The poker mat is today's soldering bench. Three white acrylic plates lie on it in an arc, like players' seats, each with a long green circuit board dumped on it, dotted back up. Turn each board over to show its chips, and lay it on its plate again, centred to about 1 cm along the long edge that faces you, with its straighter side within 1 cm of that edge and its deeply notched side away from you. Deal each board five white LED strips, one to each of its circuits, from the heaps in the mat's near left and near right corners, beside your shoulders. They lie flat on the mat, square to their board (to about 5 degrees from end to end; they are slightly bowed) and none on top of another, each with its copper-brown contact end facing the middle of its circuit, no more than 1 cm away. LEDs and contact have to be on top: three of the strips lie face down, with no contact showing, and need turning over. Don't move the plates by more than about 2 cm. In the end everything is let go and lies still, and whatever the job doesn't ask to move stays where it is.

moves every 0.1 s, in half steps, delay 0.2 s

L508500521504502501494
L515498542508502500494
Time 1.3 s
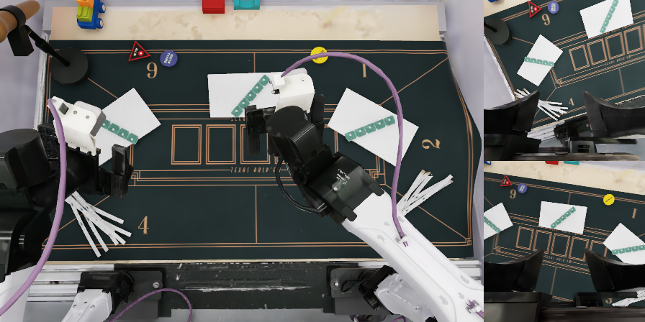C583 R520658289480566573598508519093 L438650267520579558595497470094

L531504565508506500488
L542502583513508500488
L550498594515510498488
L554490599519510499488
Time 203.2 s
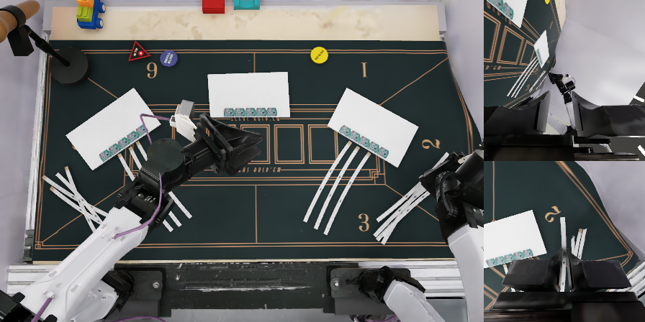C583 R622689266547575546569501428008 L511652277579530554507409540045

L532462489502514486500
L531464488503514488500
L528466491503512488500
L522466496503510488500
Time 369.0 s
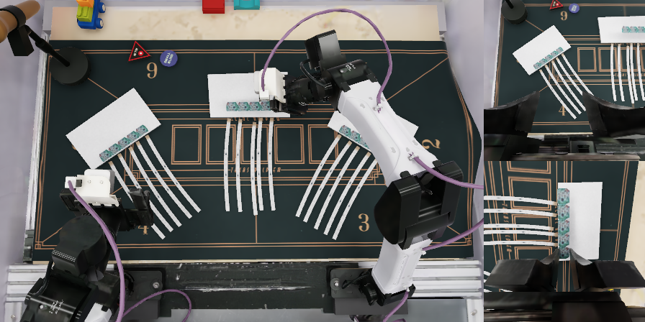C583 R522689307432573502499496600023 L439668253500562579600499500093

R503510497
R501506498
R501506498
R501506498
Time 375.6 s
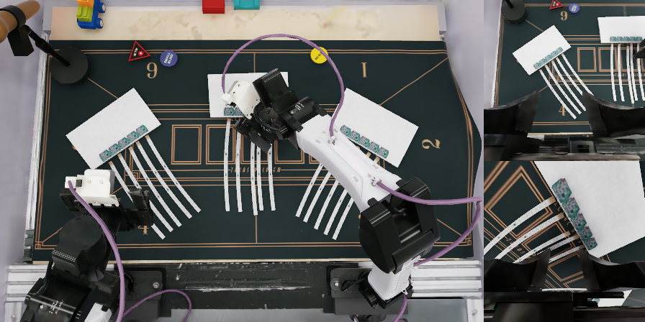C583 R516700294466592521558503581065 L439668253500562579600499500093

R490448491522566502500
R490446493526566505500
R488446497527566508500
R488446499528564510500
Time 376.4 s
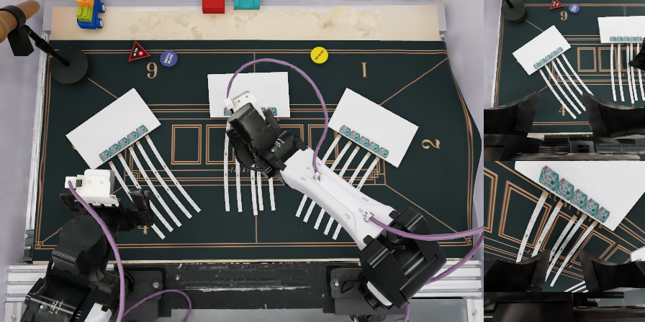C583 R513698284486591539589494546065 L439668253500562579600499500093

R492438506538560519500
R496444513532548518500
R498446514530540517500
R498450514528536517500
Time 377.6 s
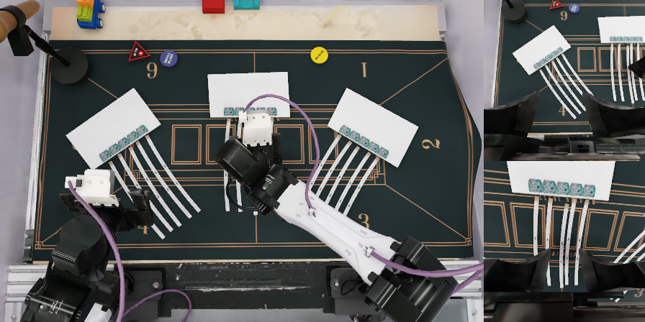C583 R512694276499581559600497505065 L439668253500562579600499500093

R499460516515510506500
R500462515513508506500
R499472512511504505500
R498486508505502504500
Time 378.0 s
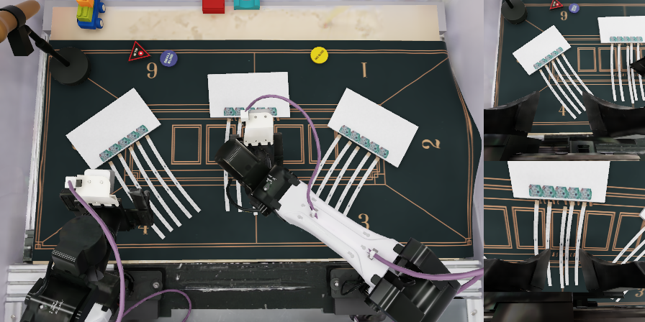C583 R512692277500579561600498503065 L439668253500562579600499500093

R497498503
R498506499
R501508498
R501508498
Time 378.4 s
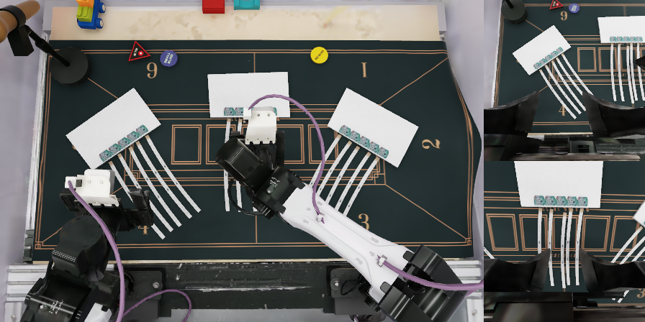C583 R512688279499576564600501501065 L439668253500562579600499500093

R501506498
R501508498
R501506498
R501506498
R501506498
R501506498
R496510501500500500494
R492512506501502502494
R490522507503502503488
R490536507503504503488
R492550506501504502488
R494556505500506500488
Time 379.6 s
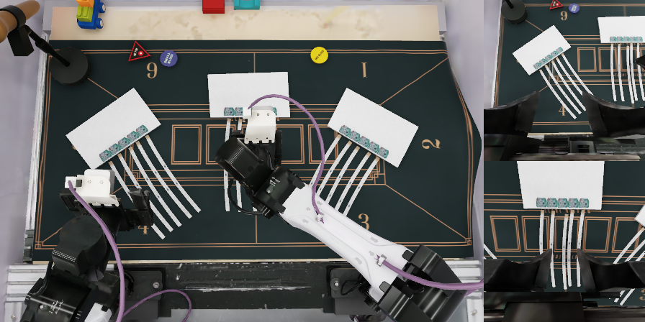C583 R511688279498576565600502501058 L439668253500562579600499500093

R495544503500504500488
R495536503501504498488
R498532501501504498488
R500532500499502498488
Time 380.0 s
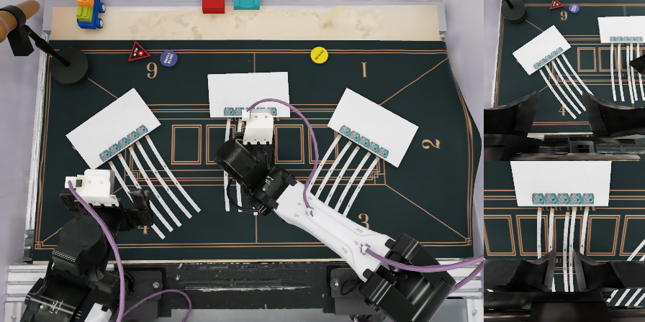C583 R510695280498576565600502500037 L439668253500562579600499500093

R502532499499502496488
R505528497499502496493
R504524499
R504522499
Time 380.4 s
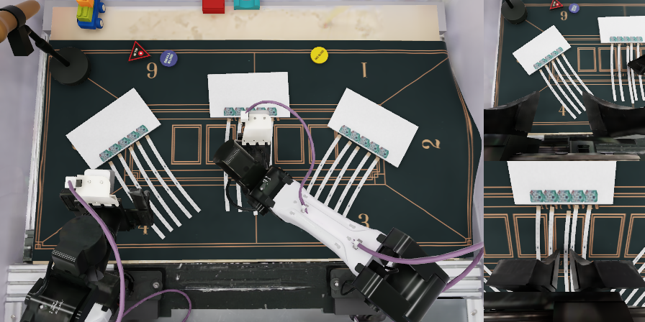C583 R509698280499576565600502499021 L439668253500562579600499500093

R504522499
R504522499
R505522497
R505522497
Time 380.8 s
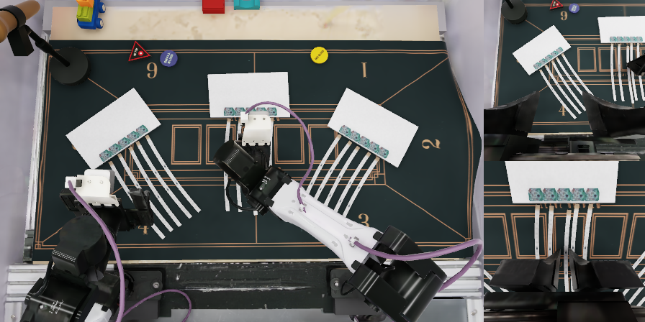C583 R509700280499576565600502499019 L439668253500562579600499500093

R505520497
R505520497497502495500
R505516497
R505516497
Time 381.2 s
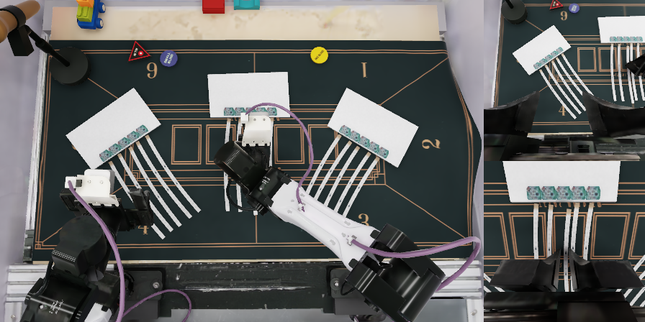C583 R510701280499576565600502499019 L439668253500562579600499500093

R504512499
R504510499
R504508499
R502504501
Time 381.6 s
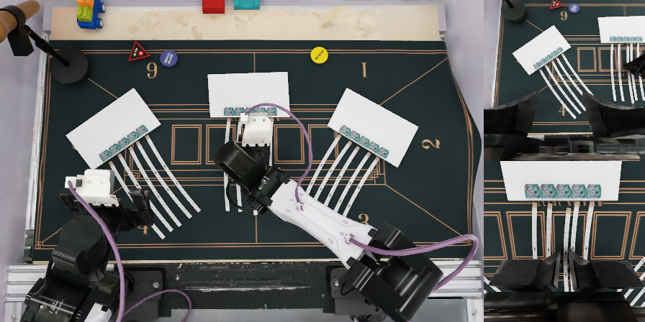C583 R510702279499577564600501499019 L439668253500562579600499500093

hold
hold
hold
hold
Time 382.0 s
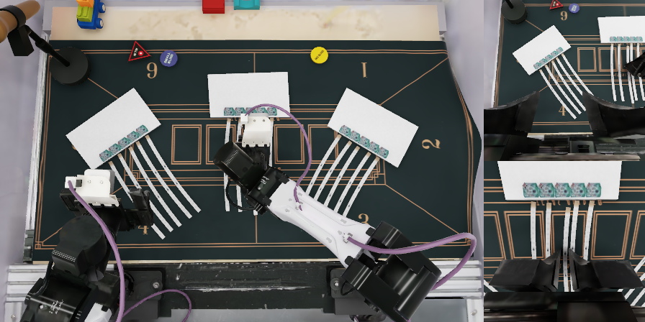C583 R510703279500577564600501499019 L439668253500562579600499500093

hold
hold
hold
R502502499500500500494
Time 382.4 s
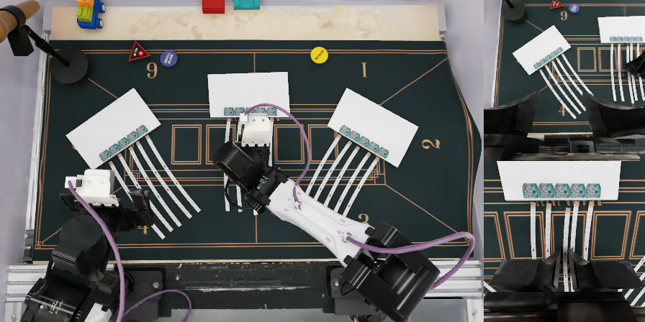C583 R510703280501577564600500498019 L439668253500562579600499500093

R502502499500500500494
R501502498500500500490
R499502498499500502492
R499502498499500502493
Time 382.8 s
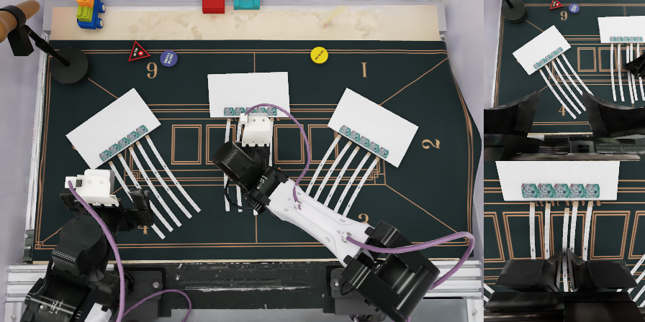C583 R510703280502576564600500498013 L439668253500562579600499500093

R499502498499500502495
R499502498499498502495
R499502498499498502495
R496498499499498502504
